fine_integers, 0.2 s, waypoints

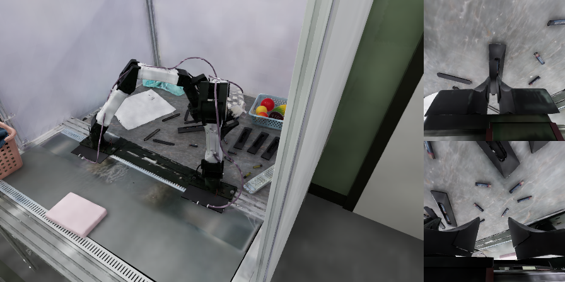R 241 -220 91, 13 -11 -99, -67 -74 -1, 69. L 340 -54 60, 22 -28 -93, -79 -61 -1, 17. Camera -712 -644 902, 70 33 -64, 43 -90 0
24055,-21999,9140,28665,-11120,2508,6930,33996,-5401,5953,26482,-12987,4928,1658

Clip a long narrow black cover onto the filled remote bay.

24062,-21995,9146,28667,-11119,2513,7030,33205,-5400,4172,26495,-13422,4217,0
